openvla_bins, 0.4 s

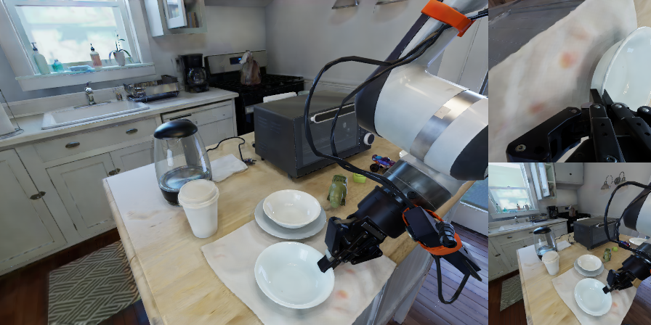R 149 185 427, -61 75 27, -78 -50 -38, 4. Camera 404, -6 -89 -46

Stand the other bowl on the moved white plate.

126 101 114 128 128 128 0
